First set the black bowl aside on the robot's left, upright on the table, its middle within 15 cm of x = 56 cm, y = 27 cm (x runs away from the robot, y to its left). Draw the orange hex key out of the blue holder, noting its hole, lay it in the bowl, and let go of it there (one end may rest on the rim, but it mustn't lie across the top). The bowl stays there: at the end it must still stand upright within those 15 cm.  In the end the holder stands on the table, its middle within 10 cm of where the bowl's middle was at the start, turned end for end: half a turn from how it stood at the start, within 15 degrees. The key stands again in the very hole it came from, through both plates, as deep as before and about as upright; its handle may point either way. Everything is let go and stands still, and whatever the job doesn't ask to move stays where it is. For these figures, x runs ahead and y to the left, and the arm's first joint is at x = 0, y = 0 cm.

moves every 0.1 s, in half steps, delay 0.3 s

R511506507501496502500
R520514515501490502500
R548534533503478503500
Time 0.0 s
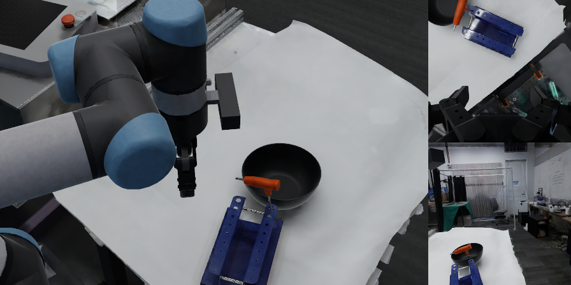C546 R486669397501600501511501401085

R568548547504468505500
R594564565508456506500
R601570574509450508500
R607576578509448508500
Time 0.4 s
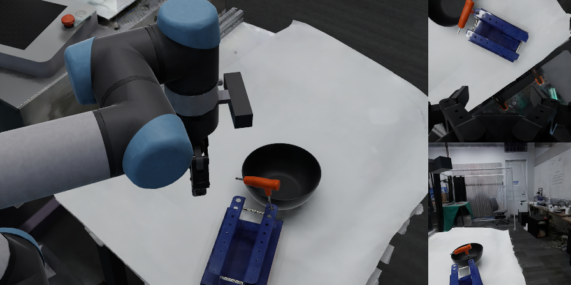C546 R494674402499600503522503403085

R608576576508448509500
R607576575506448508500
R608576576506448508500
R605576576509448508500
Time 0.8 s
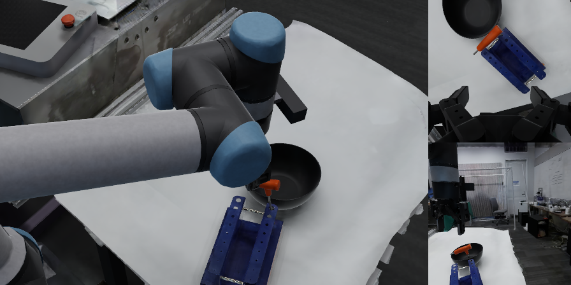C546 R513687416493599507552510415085

R607576578509448508500
R605576576509446508500
R607578578506448508500
R595572569506452508500
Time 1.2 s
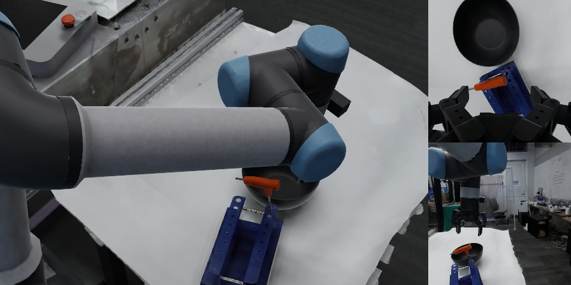C546 R533701430486599509576517437085

R585566564506458508500
R557546543505470506500
R537534529502480506500
R512516511500490503500
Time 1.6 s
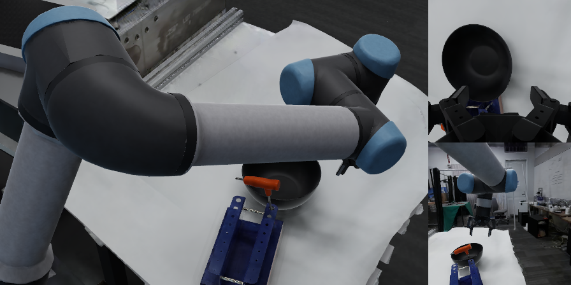C546 R552713443479598508591522464085

R502510506
R496504501
R496504501
R496504501
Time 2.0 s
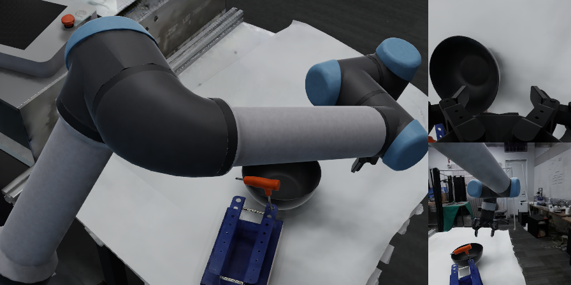C546 R558717446477597507593524472085

R496504501
R497504500
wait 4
R497512500500500500486
R493522498500500500486
R486548499500500500460
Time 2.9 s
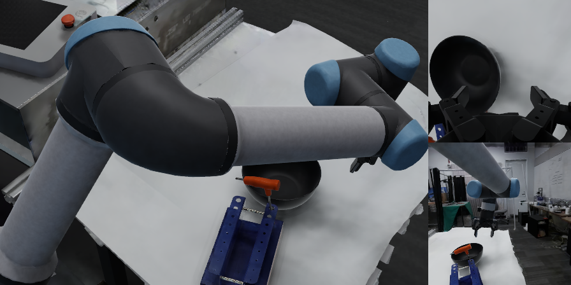C546 R557717446477597506593524473085

R483564499500500500469
R483572501500500500462
R484566503500502500478
R487550503500502500492
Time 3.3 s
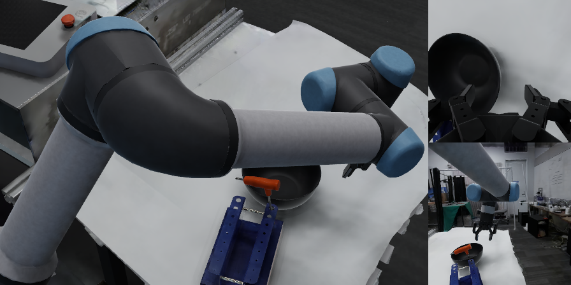C546 R555724446477597506593524473054

R490538503
R496518501
R498508501
hold
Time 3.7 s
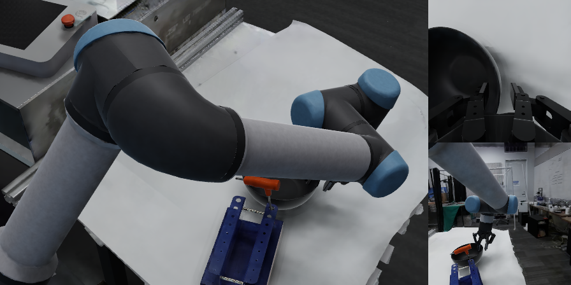C546 R552734446477597506593524472031

hold
R501500502502500499469
R501500502500500500469
R500500500500500500470
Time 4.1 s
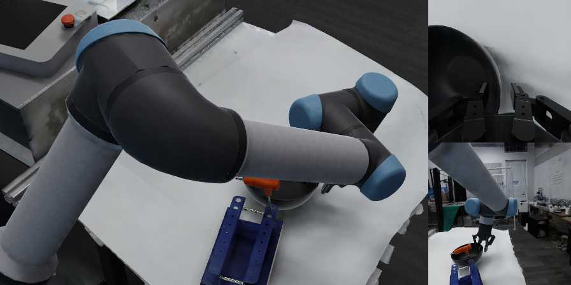C546 R552736446477597506593524472031

R500498500500500500486
R501486502502500499495
R502470506500500500495
R487454516500500500495
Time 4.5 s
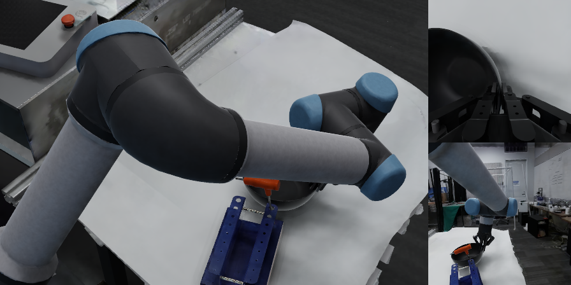C546 R552736446477597506593524472005

R472444526
R434456542
R404474554
R377490564
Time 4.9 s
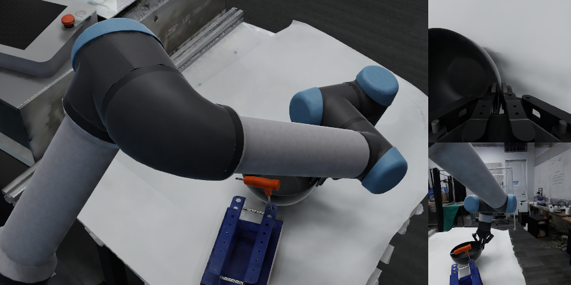C546 R550730449476597506593525472005

R372492568
R368492569
R368492569
R368494569
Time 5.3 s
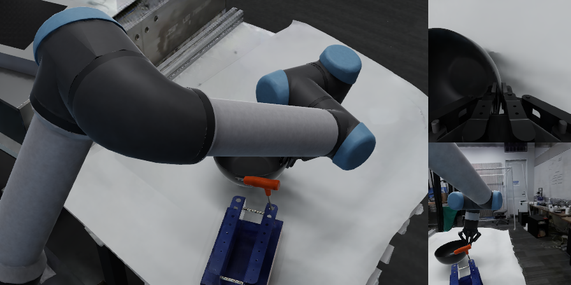C546 R530728459476597506593524472005

R366494571
R387500558
R409506547
R445520528
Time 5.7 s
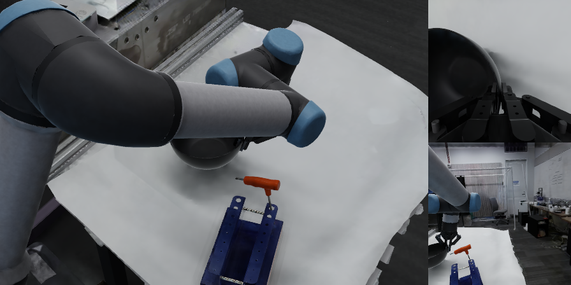C546 R506728472476597506593524472005

R466528518
R487536506
R493534504
R496522501
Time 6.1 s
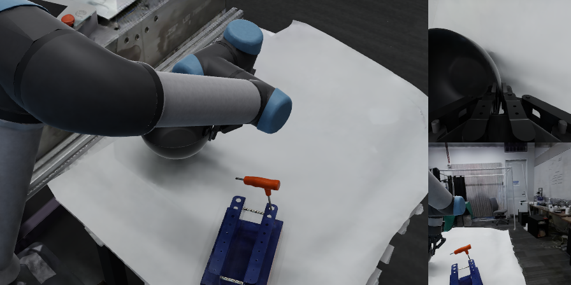C546 R493731478477597507593524472005

R497510500
hold
hold
hold
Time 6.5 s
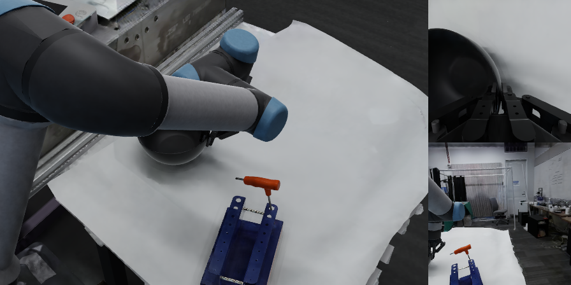C546 R492735479477597507593524472005

R498502501500500500526
R498502501500500500526
R503488500500500500526
R506476498500500500514
R516440494
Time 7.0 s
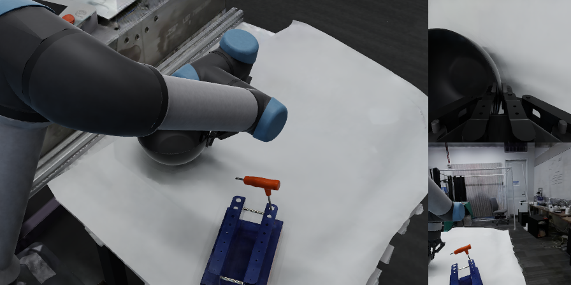C546 R492735479477597507593524472017

R524414491497500500500
R547404466475502498500
R561416441453504497500
R580430409428506495500
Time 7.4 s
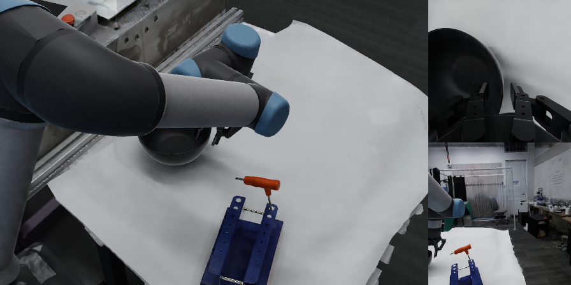C546 R494727478476597506593524472031

R589442394415508495500
R595448386405510493500
R594450388405510493500
R583454397414508494500
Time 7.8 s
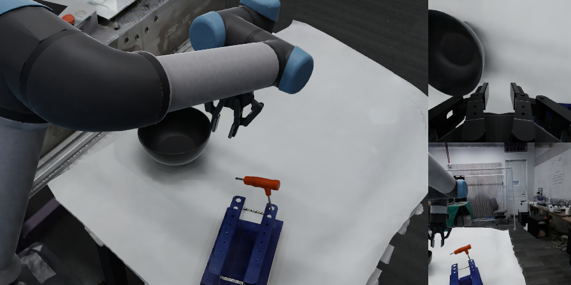C546 R506714463477592468592510462031

R573460410424506496500
R552472438449504498500
R536482459466504497500
R517492480486502499500
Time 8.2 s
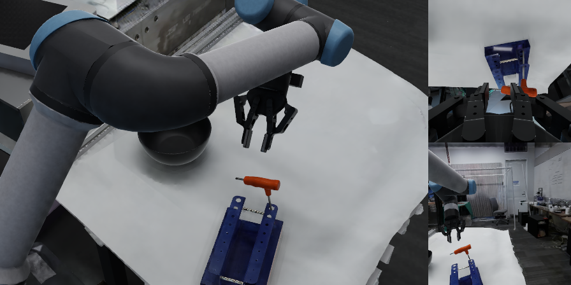C546 R521705444477562425590484460031

R509496492493502498500
R504500499
R504500499
R504500499
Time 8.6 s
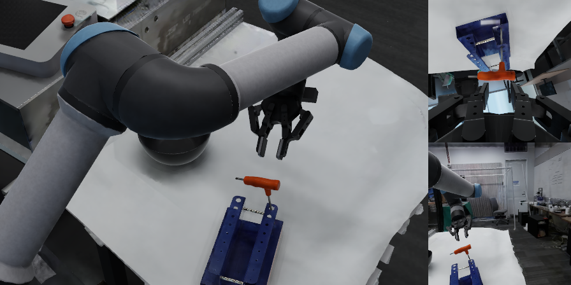C546 R525703439477550417589477461031

R503498497
hold
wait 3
R502510493
R501520486500500503500
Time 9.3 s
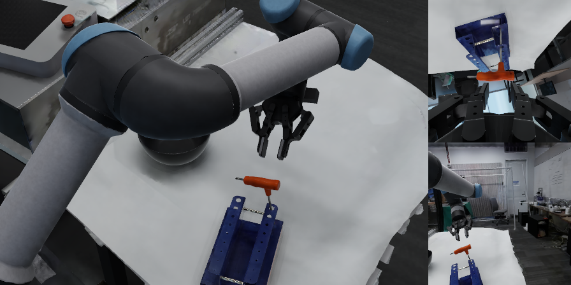C546 R525703439476550417589477461031

R500546469
R500562456500500506500
R495562447
R493546448
R490528456
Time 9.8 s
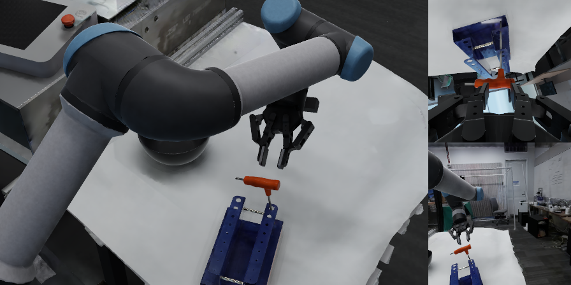C546 R525711434475549416589478461031

R492518465
R495506481
R498500491
hold
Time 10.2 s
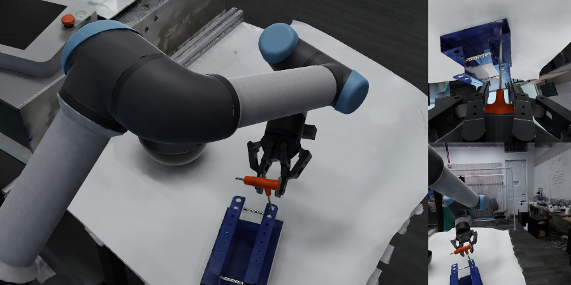C546 R524718426475548416590479461031

hold
R500496500
R500496500
hold
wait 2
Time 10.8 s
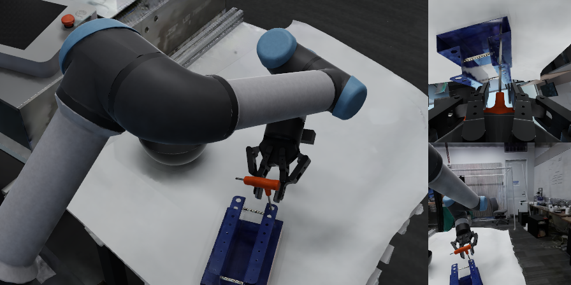C546 R524719425475549416590479461031

hold
R500500500500500500469
R500500500500500500469
R500500500500500500470
R500500500500500500485
R502486499505500506485
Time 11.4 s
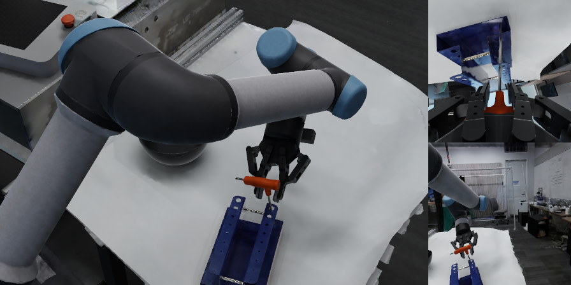C546 R524718425475549416590479461015

R505474496510500512485
R505452493516498516490
R505440493517498517490
R500416497512500511490
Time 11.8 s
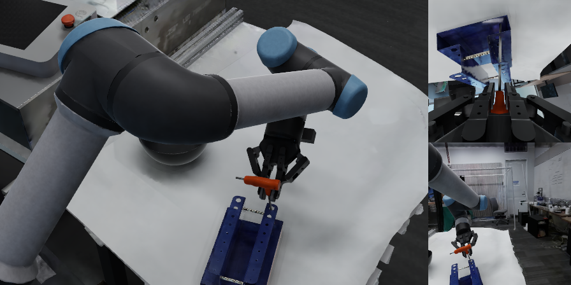C546 R524716425473550418590483460014

R496404501505500506490
R488406510504496502490
R484420518510492502490
R466462547525478508490
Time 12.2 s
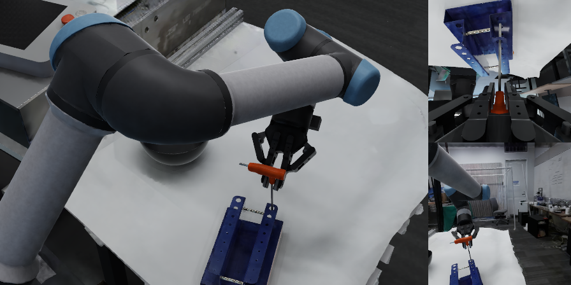C546 R524703424470554421591493460014

R450496568539464512490
R428530597555446516490
R419538612565436518490
R410544623572430521490
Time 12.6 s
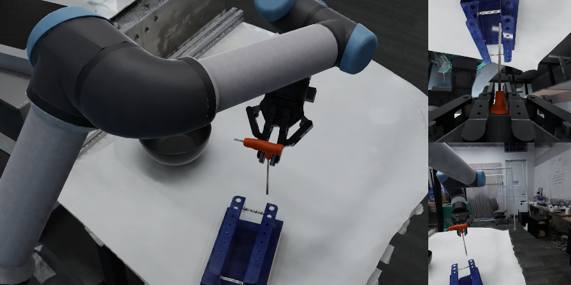C546 R519694431477563426596502472014

R408542624570430522490
R407542625570430522490
R407542625570430522490
R415538613565436518490
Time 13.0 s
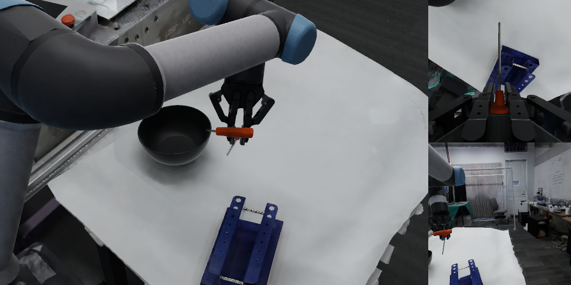C546 R504702451493588454597516517015

R421534602558444516490
R444524570540460513490
R460516549526474509490
R481506521511488504490
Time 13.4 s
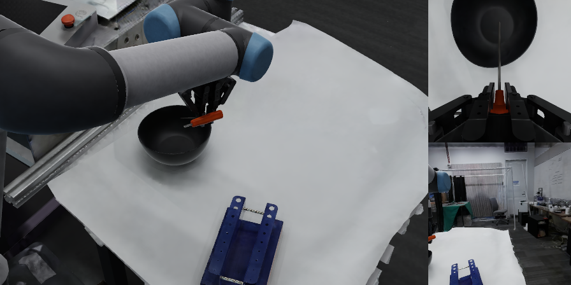C546 R489709472493599491579510560015

R491504511504496502490
R496502501
R496502501
R497502503
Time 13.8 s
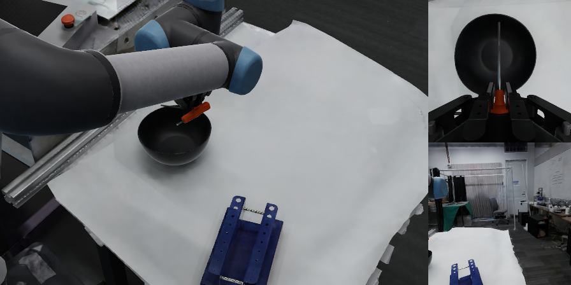C546 R485711478490599502571506570015

R497502503
R497502503
hold
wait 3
R500514500
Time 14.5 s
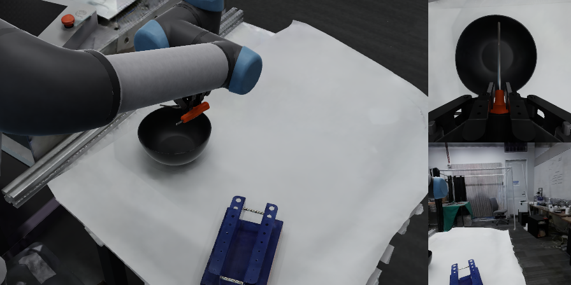C546 R484711479490599502571506570015

R502526499
R503552497497500497490
R505570496
R505576496
R505566496499500498490
R503550497
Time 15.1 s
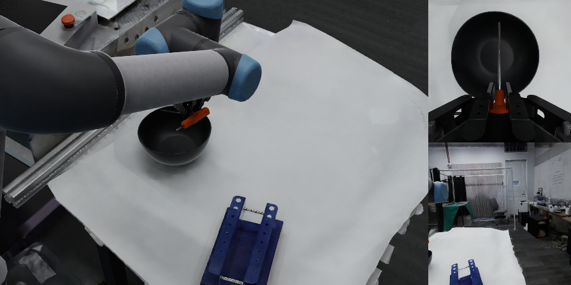C546 R485719478491600501571506570015

R502542496
R500524497
R500512497
hold
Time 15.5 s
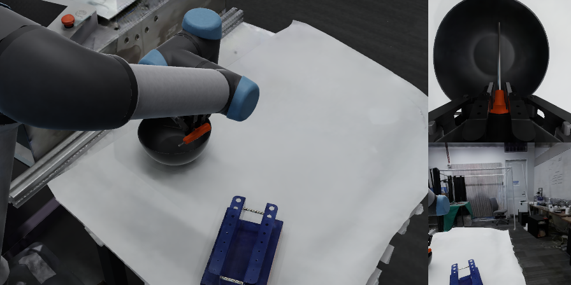C546 R485729478491600501571506570015

hold
R502502499500500500514
R502502499500500500514
R502490499500500500514
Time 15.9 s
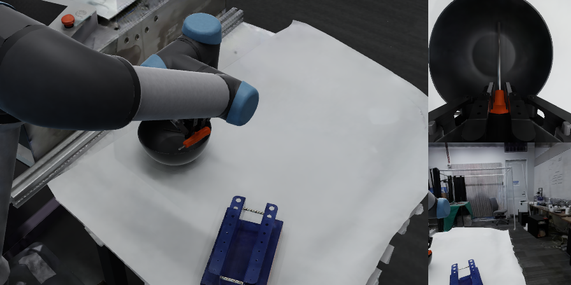C546 R485730478491600501571506570015

R503476497500500500507
R506448495500502500500
R510424494502504499500
R517426467500516497500
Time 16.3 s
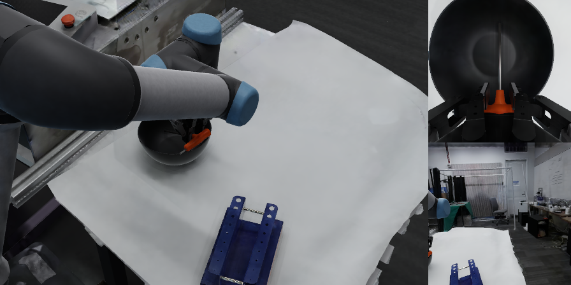C546 R485729478491600500571506570029

R523442444499526496500
R531466403499542496500
R536478384499552496500
R537486367499560496506
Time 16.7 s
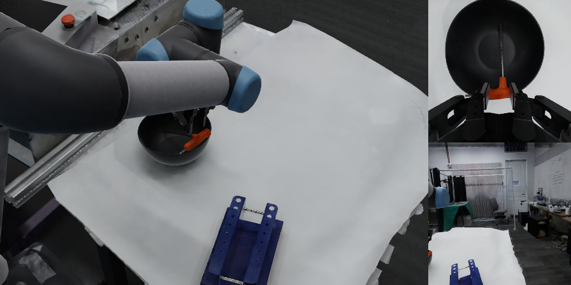C546 R487718472492600500577506564029

R537486367498560494506
R537488364498560494508
R537488364498560494500
R537488364499560496506
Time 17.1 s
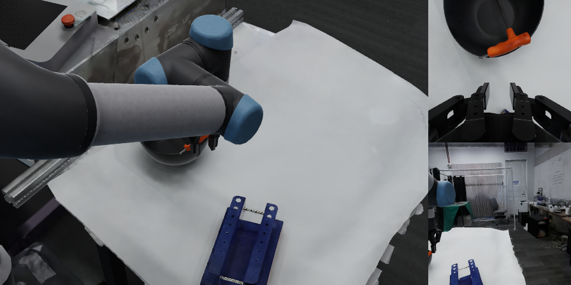C546 R493716450495600501594505534035

R536486365499560496500
R533488381499552496500
R529490397498546494500
R522492430499530496500
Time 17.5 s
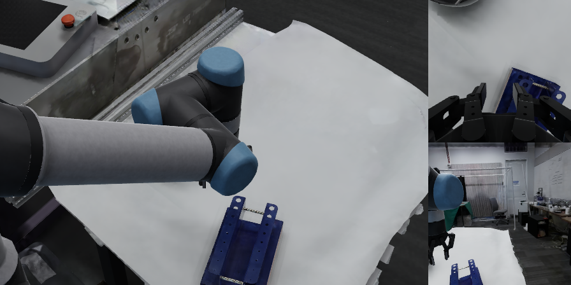C546 R499715425497600501600503496041

R514494452500522497500
R506496479500510500500
R502496490
R502496499
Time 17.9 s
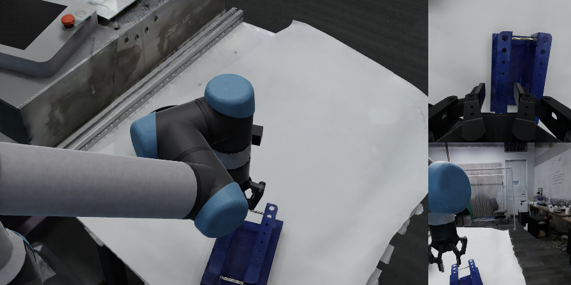C546 R504714410500600500597500474041

R502496499
R503496500
R503496500
hold
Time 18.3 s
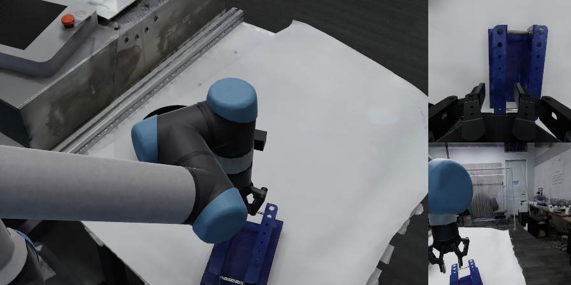C546 R504714409499600500596501472041

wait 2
R500508500
R500518500
R500542500
R500558500
R499568498
R499564498
R497550500
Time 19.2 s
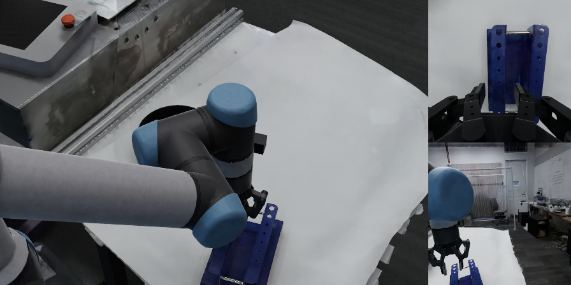C546 R504719409500600500596500472041

R497538500
R497522500
R497512500
R497504500
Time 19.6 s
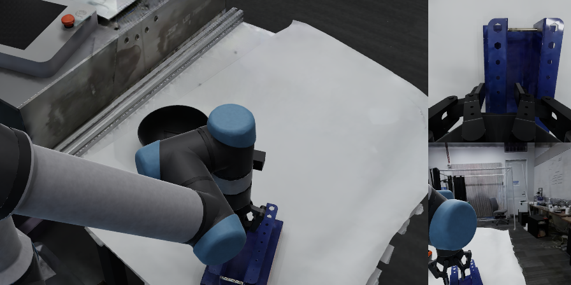C546 R504728409500600500596500472041

R497504500
R497504500
R497504500
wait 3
R500502500500500500460
R500502500500500500460
R500500500500500500461
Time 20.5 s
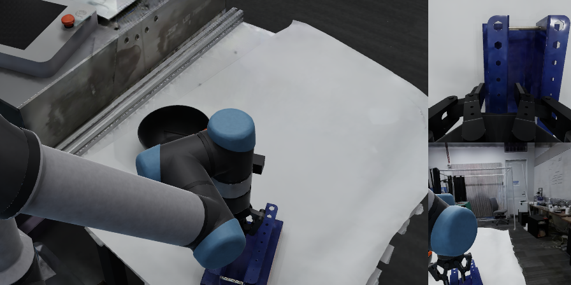C546 R504730409500600500596500472041

R500500500500500500476
R500484500500500500476
R500472500502500499476
R505454506502486499490
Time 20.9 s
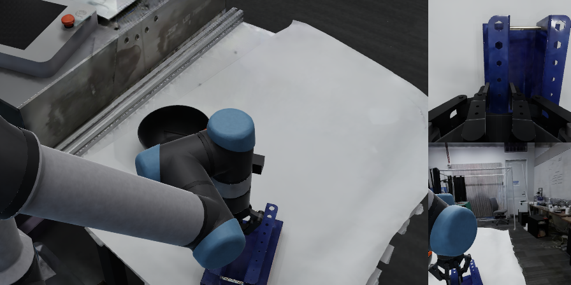C546 R504730409499600500596500472024

R514450514500472497490
R529460528499440498490
R536476537500420500490
R544488544502404499490
